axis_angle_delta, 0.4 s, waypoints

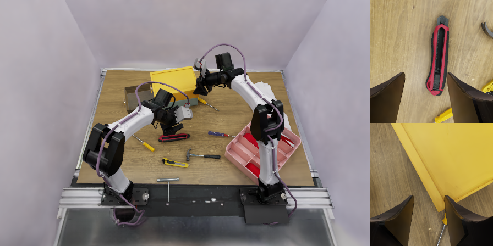R 492 -13 165, 22 83 -51, 97 -26 -1, 44. L 310 98 92, 17 -53 -83, -98 -20 -6, 58. Camera -156 50 961, 49 -1 -87, 0 -100 1

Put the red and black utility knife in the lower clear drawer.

right position: 0.7 -0.2 3.1; rotation: -0.09 -0.39 -0.92 2.0; gripper: 4.3
left position: -1.4 -0.1 -0.7; rotation: 0.45 0.67 -0.59 5.4; gripper: 5.9
